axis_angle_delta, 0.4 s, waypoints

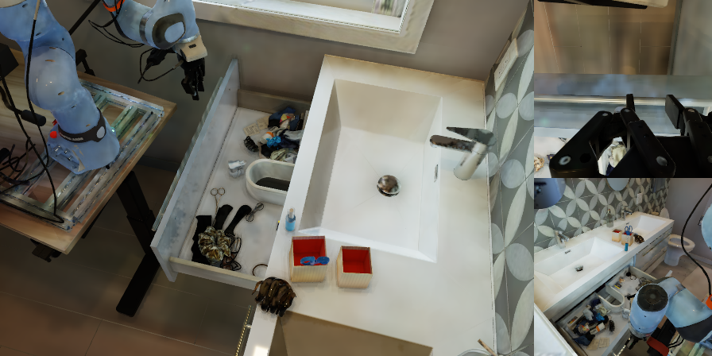R 192 305 -60, 10 -8 -99, -13 99 -9, 42. Camera 790 -544 930, -22 52 -82, 92 39 0

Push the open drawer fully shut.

position: 0.1 -0.2 -6.0; rotation: 0.84 0.51 0.19 5.5
